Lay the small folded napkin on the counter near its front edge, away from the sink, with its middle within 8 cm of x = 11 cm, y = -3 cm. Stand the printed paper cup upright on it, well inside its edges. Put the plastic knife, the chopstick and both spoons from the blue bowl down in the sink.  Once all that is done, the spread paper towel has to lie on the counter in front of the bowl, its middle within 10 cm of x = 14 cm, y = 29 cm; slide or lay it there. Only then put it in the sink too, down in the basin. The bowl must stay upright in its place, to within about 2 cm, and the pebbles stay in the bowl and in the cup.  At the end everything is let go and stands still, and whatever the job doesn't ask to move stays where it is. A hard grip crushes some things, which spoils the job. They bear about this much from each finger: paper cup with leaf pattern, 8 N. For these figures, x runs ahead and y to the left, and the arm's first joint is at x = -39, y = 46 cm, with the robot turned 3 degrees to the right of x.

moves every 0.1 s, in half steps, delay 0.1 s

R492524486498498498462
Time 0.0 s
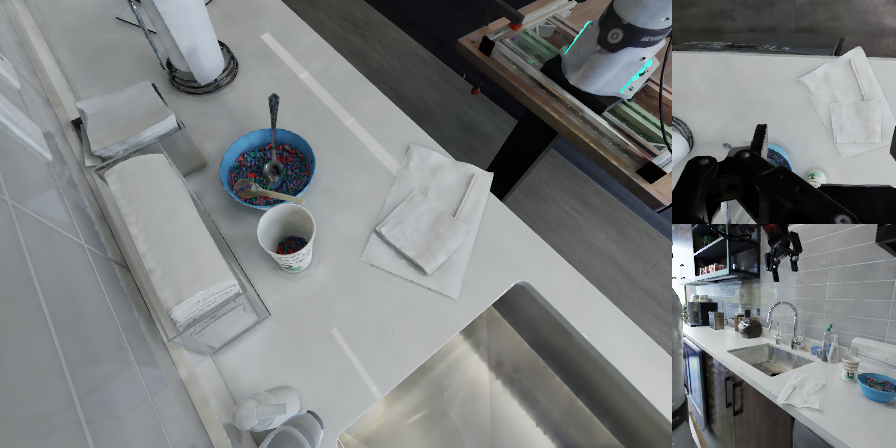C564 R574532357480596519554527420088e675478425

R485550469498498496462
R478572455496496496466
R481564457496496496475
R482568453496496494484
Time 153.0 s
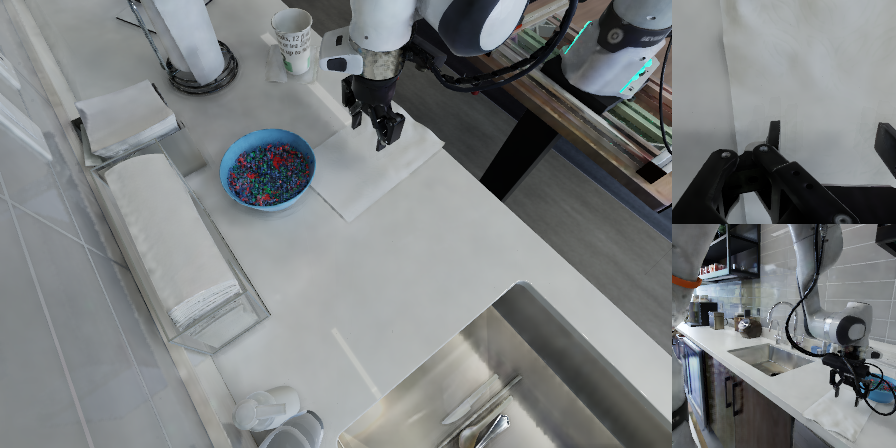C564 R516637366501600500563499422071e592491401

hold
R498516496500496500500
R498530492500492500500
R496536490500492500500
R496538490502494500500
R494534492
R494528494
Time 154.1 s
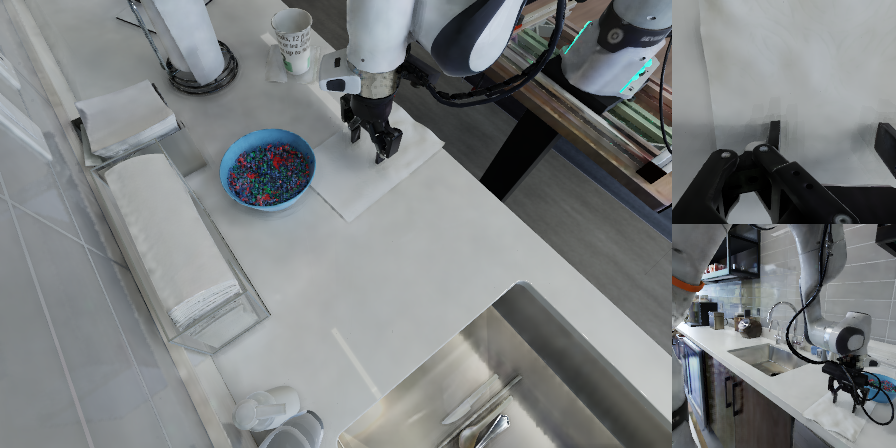C564 R516645364502600498565497424071e588496400

R496516506504496502500
R496512506506496502500
R494510506506496502500
R496510506506496502500
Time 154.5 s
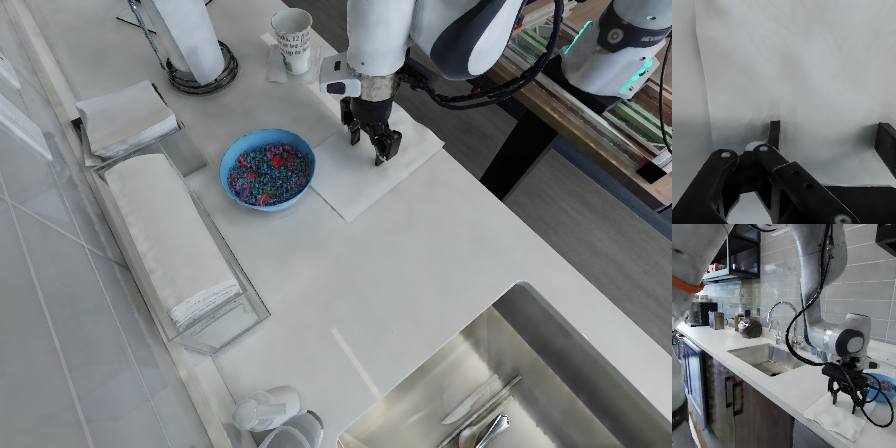C564 R516646364502600498565497424071e587497400

R496510506506496502500
R496510506506496502500
R496510506506498502500
R496508506
R496508504
R496508504
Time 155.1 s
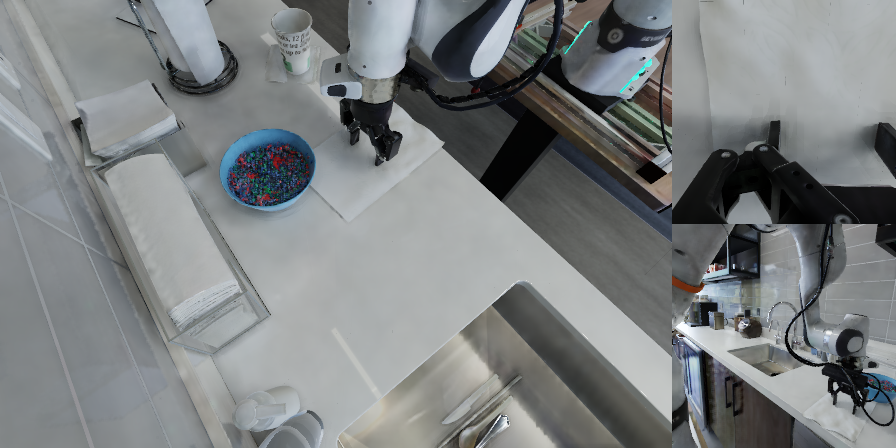C564 R516647364501600500567499425071e587497399

R498508504
R498508504
R498508504
R498508504
R498508504
R498508504
R498508504
R498508504
R498510504500502500460
R498514504500502500460
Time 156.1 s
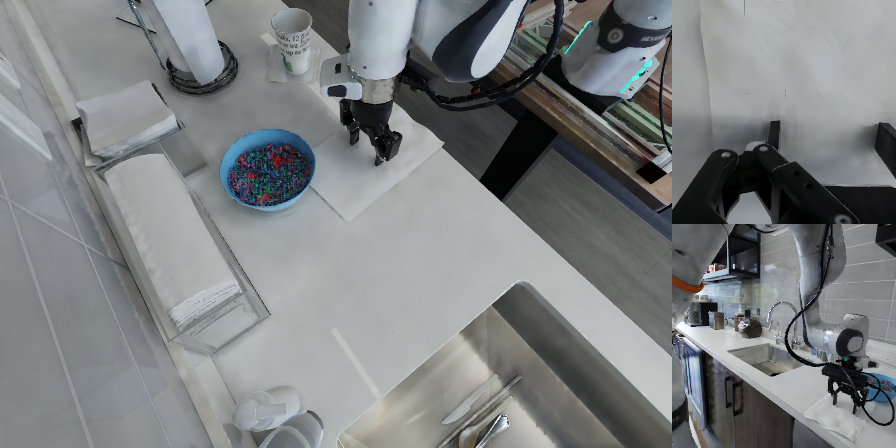C564 R516647364501600500567500426070e587497399

R498514504500502500460
R504516508500502498460
R508518508500502498460
R510518512500504496460
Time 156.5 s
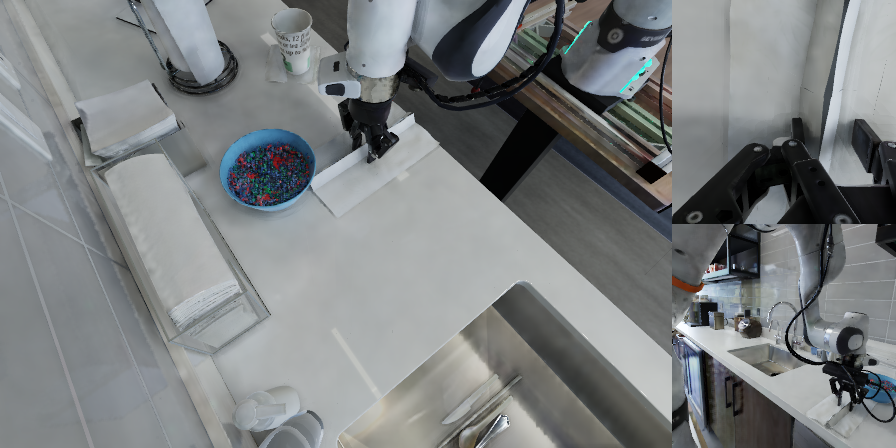C564 R514645363499600500567501426031e587496399

R512512514500504496469
R513506518500504496478
R513504520500504496487
R518500513
